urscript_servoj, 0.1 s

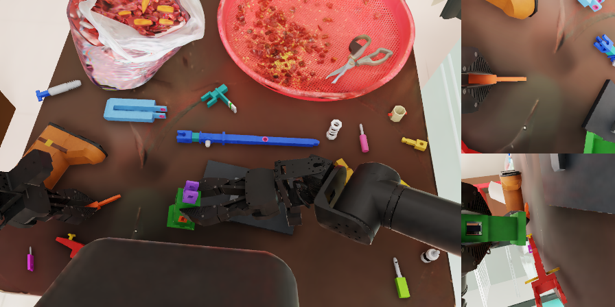R joints -55 -52 89 -105 122 0 -33, 314 58 112, -13 96 -25, -98 -8 21, 34. L joints 64 78 39 -129 40 34 -29, 316 288 24, 26 -43 -87, -86 -51 0, 13. Camera 73 -45 819, 45 4 -89, 9 -100 0
servoj([-0.9649, -0.9079, 1.5591, -1.8390, 2.1228, -0.0011, -0.5729]) # right
rq_move(175) # right
servoj([1.1246, 1.3679, 0.6846, -2.2460, 0.7037, 0.5920, -0.5110]) # left
rq_move(224) # left

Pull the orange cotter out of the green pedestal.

rq_move(203) # right
servoj([1.1255, 1.3838, 0.6653, -2.2318, 0.7096, 0.5748, -0.5001]) # left
rq_move(255) # left
